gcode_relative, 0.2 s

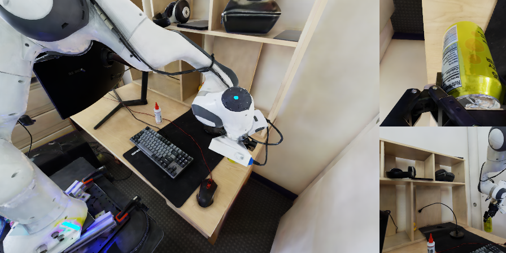R 579 -372 132, 46 -1 -89, 1 100 -1, 65. Camera 94 -467 628, 61 44 -65, 58 -81 -1

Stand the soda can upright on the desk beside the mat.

G91 G1 X0.1 Y0.2 Z-13.4 A0.0 B0.0 C0.0 S65.2
